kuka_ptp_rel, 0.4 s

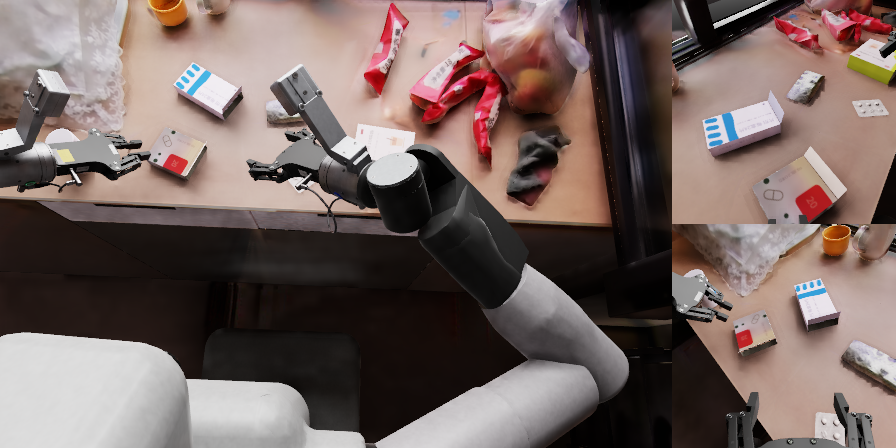R joints 48 58 -39 -123 99 56 -16, 424 -50 128, 45 67 -59, 73 -66 -18, 70. L joints -112 81 121 -116 -75 27 -21, 447 190 63, 48 -60 -64, -79 -62 -1, 21. Camera 109 -156 758, 31 1 -95, 5 -100 1

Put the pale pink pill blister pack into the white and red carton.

R: PTP_REL {A1 12.11, A2 1.80, A3 -15.86, A4 0.13, A5 5.53, A6 -0.71, A7 -8.89}
L: GRIP(20.2)
